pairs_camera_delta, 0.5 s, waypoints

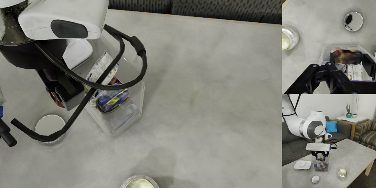R -123 -7 433, -3 46 89, -64 -69 34, 53. Camera 579, -1 -45 -89

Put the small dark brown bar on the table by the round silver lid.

position x=-19 y=+58 z=-29 rotation rx=+0.0 ry=+1.3 rz=-2.1 grip=-40
